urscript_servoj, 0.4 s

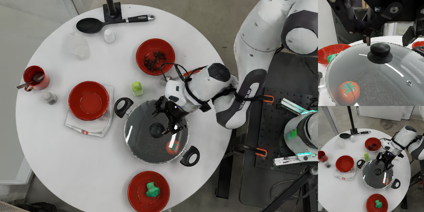R joints -49 42 33 -145 -40 202 -28, 521 55 177, 46 42 -78, 66 -75 -2, 66. Camera 500 254 1437, 3 -21 -98, -98 -18 1
servoj([-0.8617, 0.7402, 0.5792, -2.5257, -0.6908, 3.5257, -0.4919])
rq_move(62)

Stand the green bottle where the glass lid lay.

servoj([-0.7317, 0.5276, 0.5220, -2.4940, -0.4244, 3.3307, -0.3171])
rq_move(64)
